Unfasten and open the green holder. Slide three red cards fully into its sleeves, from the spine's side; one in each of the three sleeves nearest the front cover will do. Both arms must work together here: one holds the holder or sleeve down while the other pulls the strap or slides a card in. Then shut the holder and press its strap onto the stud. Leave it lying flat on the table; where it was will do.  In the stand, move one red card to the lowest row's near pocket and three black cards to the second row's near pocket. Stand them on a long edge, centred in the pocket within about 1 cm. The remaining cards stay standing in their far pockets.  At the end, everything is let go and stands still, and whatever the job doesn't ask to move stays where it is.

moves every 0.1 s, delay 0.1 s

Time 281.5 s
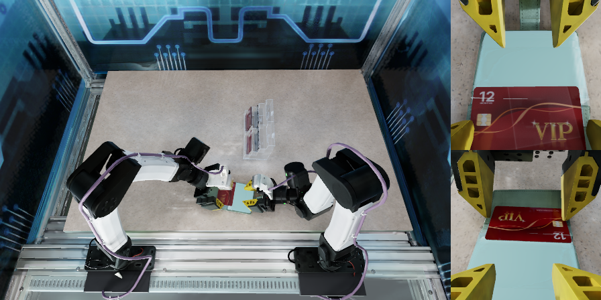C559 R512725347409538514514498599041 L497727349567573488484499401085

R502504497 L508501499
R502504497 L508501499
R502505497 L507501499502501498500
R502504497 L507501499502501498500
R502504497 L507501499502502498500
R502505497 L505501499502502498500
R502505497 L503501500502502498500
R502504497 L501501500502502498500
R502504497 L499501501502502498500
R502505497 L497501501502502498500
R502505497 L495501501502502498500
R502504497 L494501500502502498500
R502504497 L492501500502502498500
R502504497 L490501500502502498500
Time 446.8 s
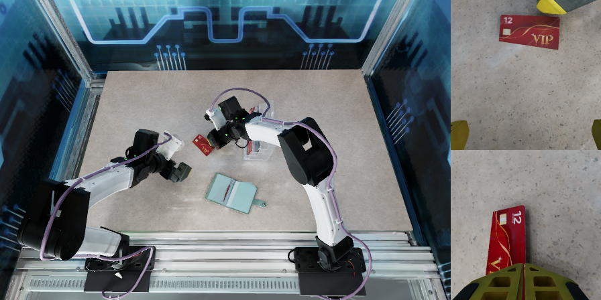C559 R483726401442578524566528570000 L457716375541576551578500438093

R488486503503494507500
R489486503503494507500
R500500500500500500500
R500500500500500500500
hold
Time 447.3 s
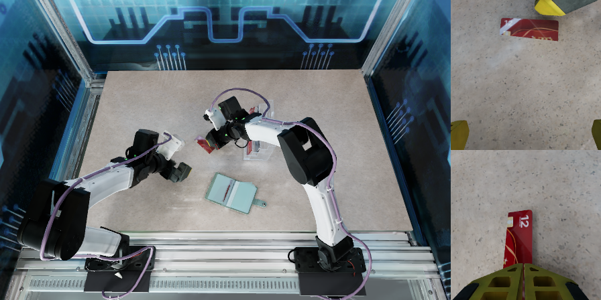C559 R482726400439576523564530571000 L457716375541576551578500438093

hold
R503486499500501499518
R506471498500501499518
R506466497500501499513
R510459486504498501510
R512450476509496503509
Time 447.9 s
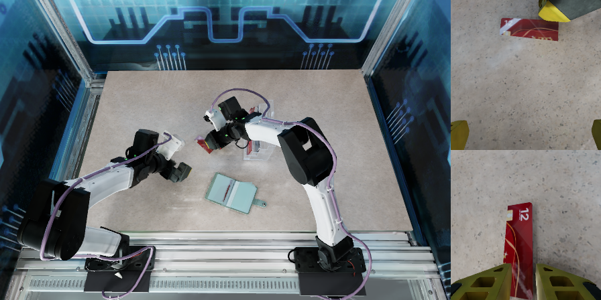C559 R483726399441578521564530570019 L457716375541576551578500438093

R515450469511494504505
R513455467514493505509
R511462467515492506509
R510466463515491506505
R504468471514492506500
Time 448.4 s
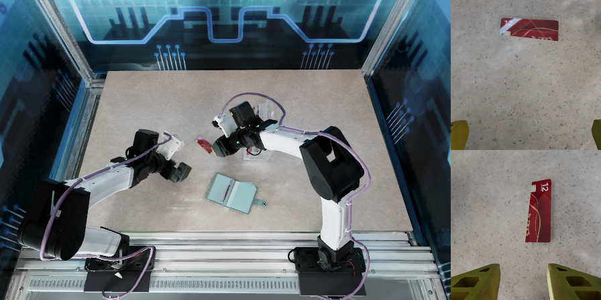C559 R490716388439575524561526575034 L457716375541576551578500438093

R503467471516491507507 L507502509
R506470468517490507507 L514505517500502500500
R508473467516490507500 L517505523
R509477466515490507500 L521501530503503499500
R511482467514491507500 L523498533504503498500
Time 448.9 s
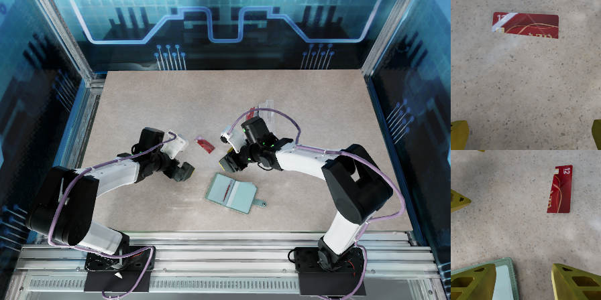C559 R497712374434570528553517583040 L460720377541578547577498436093

R511486468512492506500 L521498531504503498500
R512491468511492506500 L522499530504503498500
R513494469512492507500 L524501530504504499500
R512496472510492507500 L523500528503504499500
R512497473511492507500 L516498520503503499500
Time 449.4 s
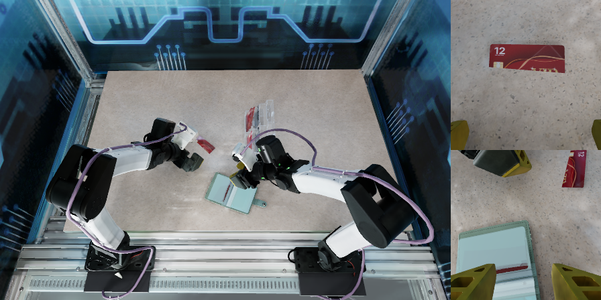C559 R505715361431566529548511587040 L467723387543578546575498434093

R511495477511493507500 L509496511503501499500
R512495477511493507500 L505496506503501499500
R506490486510495507500 L505497505
R504489490509495507500 L504497505
R503490491508495506500 L504498505
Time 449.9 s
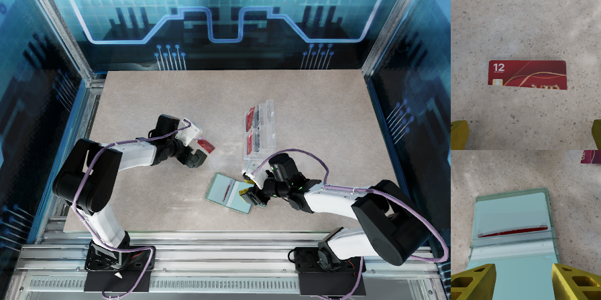C559 R511719352428563529542506590040 L469723390543577547574499433093

R505493489507495505500 L503498504
R505493489507496505500 L503499503
R503493490507496505500 L502499503
R503492491506496505500 L501499502
R502492492506496505500
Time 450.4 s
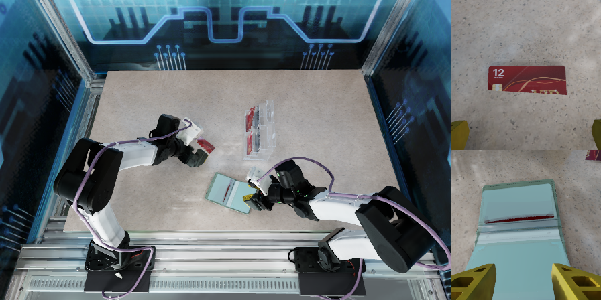C559 R514721348426561530540504592040 L470722391544576548574499433093

R502491493506497505500
R502492492505497504500
R501491494505497504500
R499491496504497504500
R499492497504497504500
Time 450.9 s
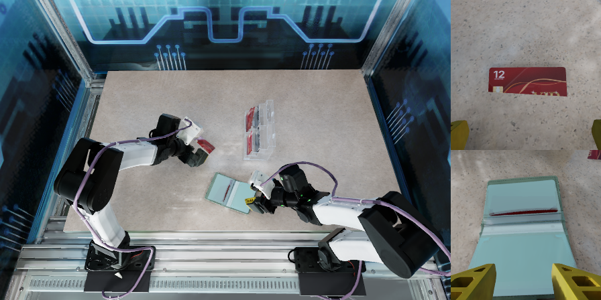C559 R515721346425559530539502592040 L470722391544576548574500432093

R498492497503497504500
R499492497503498503500
R498493496503498503500
R499494497503498503500
R499496498502498502500
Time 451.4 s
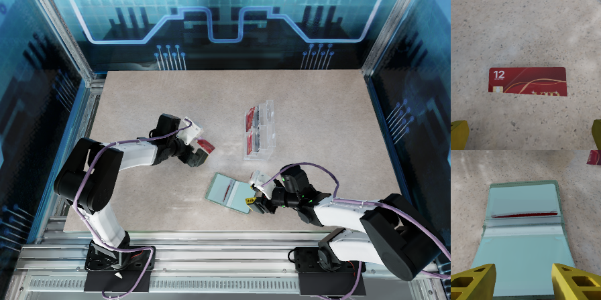C559 R515720346424557531538501592040 L470722391544576548574500432093

R499497499
R499497501
hold
hold
hold
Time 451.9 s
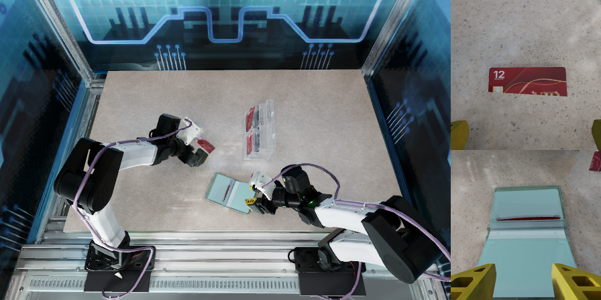C559 R515719345422555530536500593040 L470722391544576548574500432093

L503504503
L506508506499500499500
L508510508
L508509508
L508504506
L506503505
L505504504
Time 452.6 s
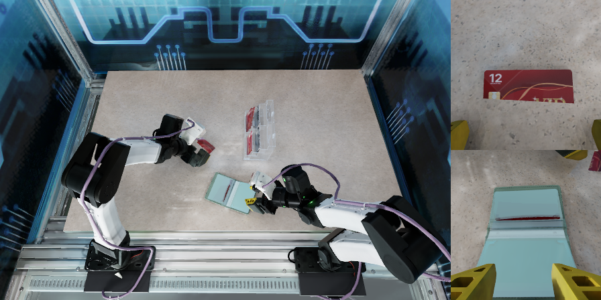C559 R515719345423555530536500593040 L472726393544577547573499432093

L504507503
L504509502
L503506502
L503504501
L502502500
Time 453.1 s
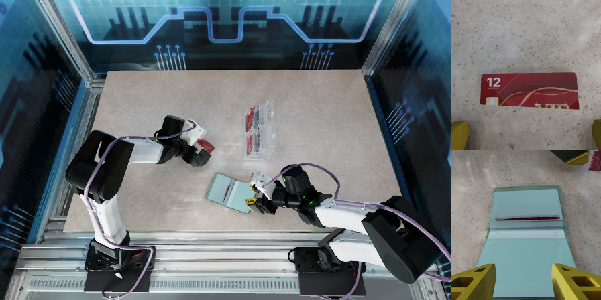C559 R515719345423555530536500593040 L473728394544576547573500432093

L502502500
L502502499
L501503499
L501502499
L500502499
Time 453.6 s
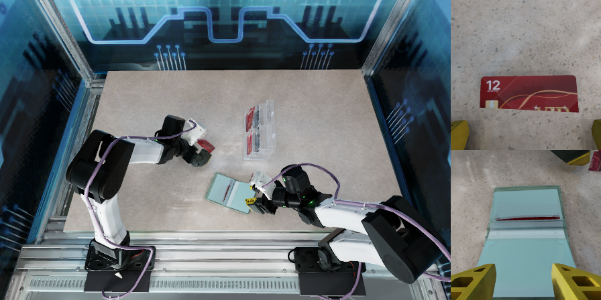C559 R515719345423555530536500593040 L473728395545576548573500432093

L500502499
hold
L500501499
L499501499
hold
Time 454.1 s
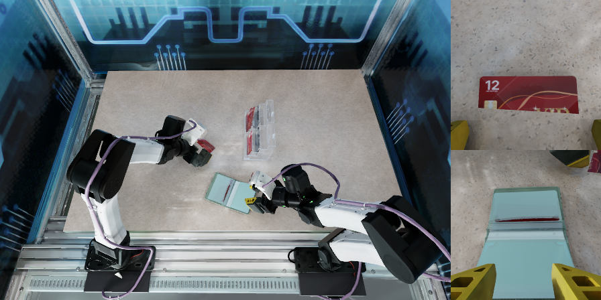C559 R515718346422555530536500593040 L473728395545576548574499432093

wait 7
L499503498
L499506497
L499507497
L499509497
L499510497
L499508498
L499506497
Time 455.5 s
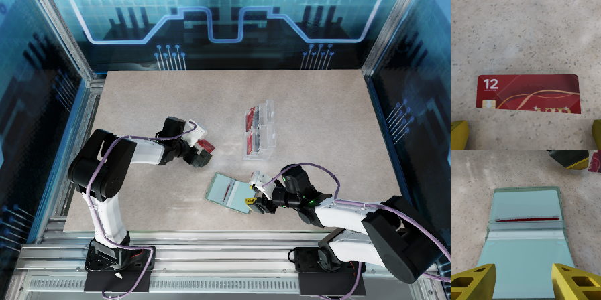C559 R515719346422555530536500593040 L473730395545575548574499432093

L499506496
L499506496
L499506496
L499506496
L499506496
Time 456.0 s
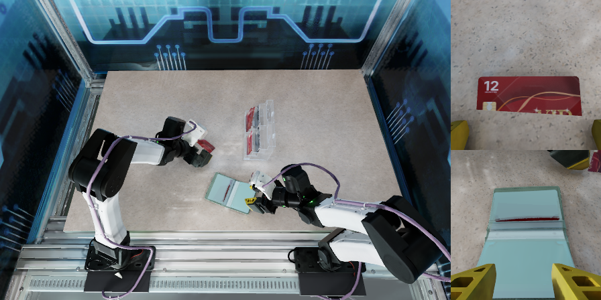C559 R515719346422555530536500593040 L473730395545575549574499432093

L499506496
L499506496
L498505496
L498505496497500501500
L498505496497500501500
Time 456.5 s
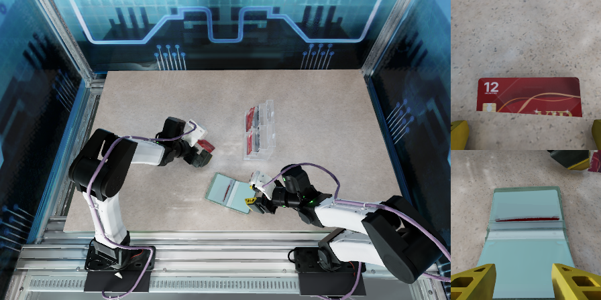C559 R515719346423555530536500593040 L474730395546574549574499432093

L498505496497500501500
L498505496
L498505496
L498505496
L498505496
L498505496
L499504496
L499504497
L499504497499500502500
L499504497
L499504497
L499504497
L499504497
L499504497
L499504497
L499504497
L499504497
L499504497499500501495
L499504497499500501495
L498504497499500501495
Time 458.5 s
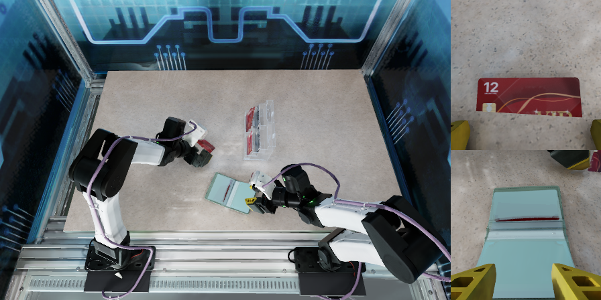C559 R515719346423555530536500593040 L474730395545574549574500432091

L498504497498500501495
L498504497498500501495
L498504497499500501495
L498504497499500501495
L498504497499500501495
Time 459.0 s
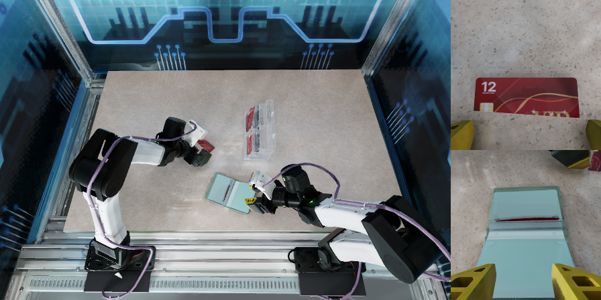C559 R515719346423555530536500593040 L474730395545574549574500432084

L498504497498500501495
L498504497498500501508
L498504497
L498504497
L498504497
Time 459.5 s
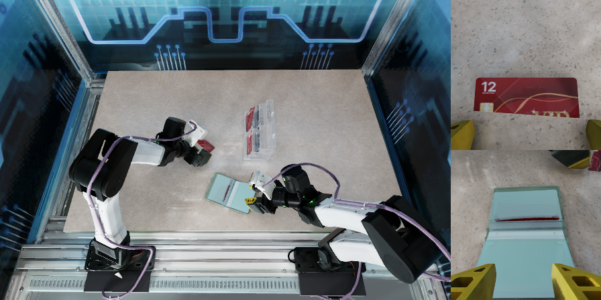C559 R515719346423555530536500593040 L474730395545574549574500432084

L498504497
L498504497
L498504497
L498504497
L499500497
L499495498
L499490499
L499486499
L500479499
L500472500
L501465498501502500500
L504458499503504499500
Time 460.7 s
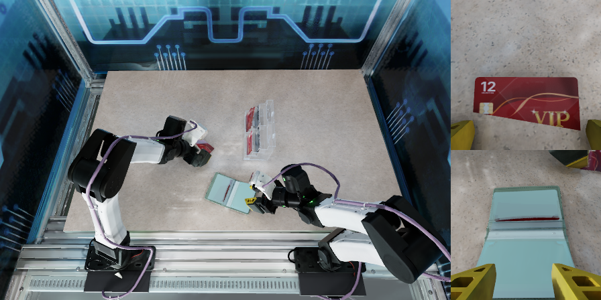C559 R515719346423556530536500593040 L473730393544578545574498432084

L510456494505515498500
L517454492508525496500
R501504500 L523452490510533494500
R501508500 L526450489511538493508
R502511500 L528449488512540491500
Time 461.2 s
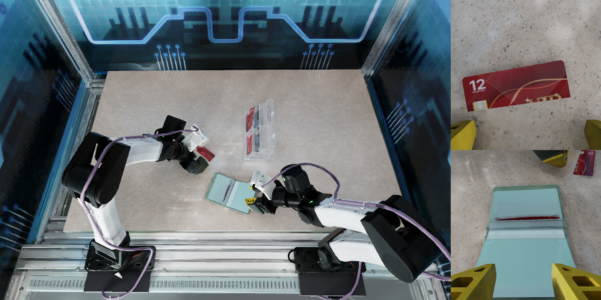C559 R515720345423556530537501593040 L474729383547584528559493420082

R500500500500500500500 L500500500500500500500
R500500500500500500500 L500500500500500500508
L499500504501497500500
L502492508504500498500
L502492509504500498514
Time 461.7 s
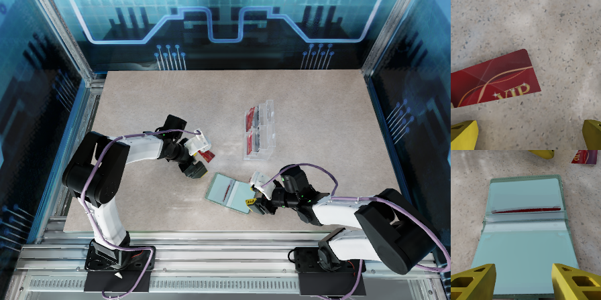C559 R515722346424558529537502593040 L475729379550585518548490413079

L502492509504500498500
L502493510504500499495
L501493511505500500495
L502493511505500499495
L502492509504500498495
